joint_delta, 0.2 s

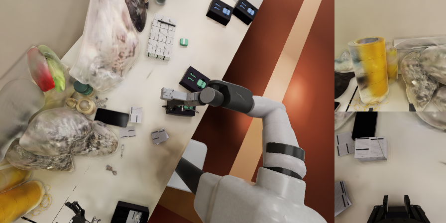R joints -38 46 31 -129 53 67 2, 329 -345 121, 50 12 -86, 21 -98 -1, 30. L joints 0 12 4 -101 -10 25 -3, 569 223 155, 95 -13 -29, -14 -99 -4, 70. Camera 409 -186 782, -15 -18 -97, -93 -31 20

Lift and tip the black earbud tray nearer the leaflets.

R429540562511515508537499
